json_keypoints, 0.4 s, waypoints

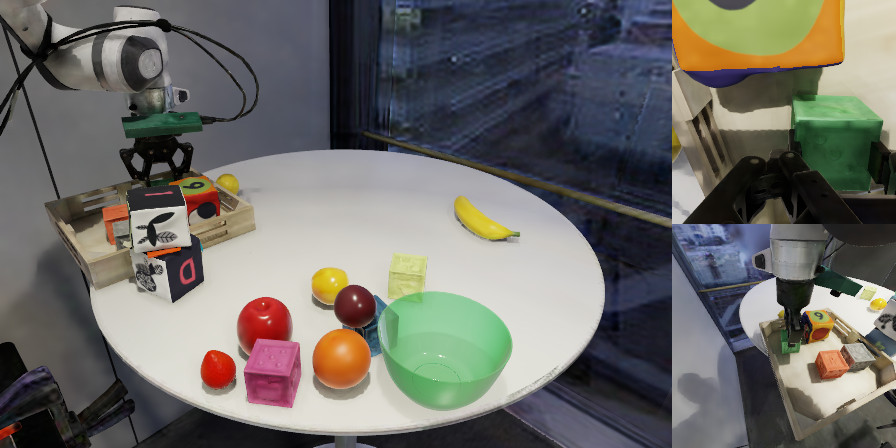R 529 399 45, -4 2 -100, -95 30 5, 48. Camera 185 -490 448, 60 64 -48, 72 -69 0
{"arm": {"points": [533.8, 396.0, 164.5, 561.3, 388.6, 43.0, 496.3, 409.3, 46.2]}}

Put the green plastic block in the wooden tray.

{"arm": {"points": [532.0, 393.8, 167.6, 575.6, 381.1, 47.0, 485.9, 408.8, 48.2]}}
